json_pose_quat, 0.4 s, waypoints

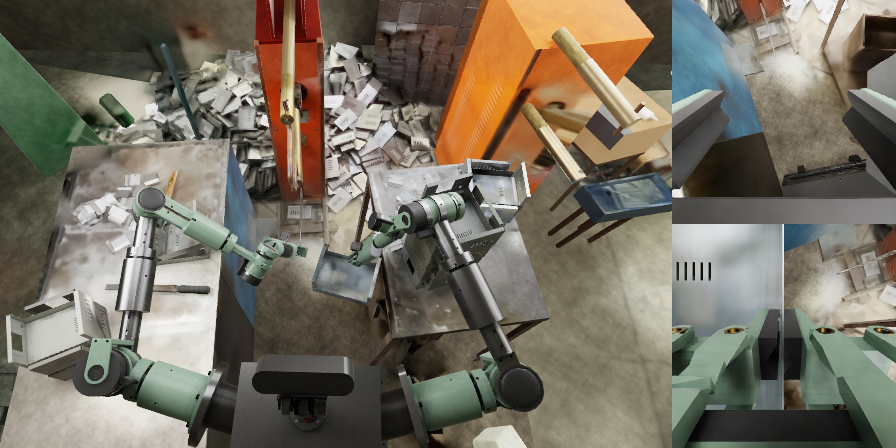R 503 -103 36, 11 38 -92, 97 -25 1, 3. L 494 127 146, 47 -2 -88, -22 -97 -9, 75. Camera -104 -48 1385, 49 1 -87, 3 -100 1
{"right": {"position": [0.503, -0.103, 0.036], "rotation": [0.121, -0.773, -0.601, -0.164], "gripper": 0.003}, "left": {"position": [0.494, 0.127, 0.146], "rotation": [0.016, -0.963, 0.116, -0.242], "gripper": 0.075}}

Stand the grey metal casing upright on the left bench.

{"right": {"gripper": 0.000}, "left": {"position": [0.386, 0.034, 0.131], "rotation": [-0.034, -0.963, 0.129, -0.236]}}
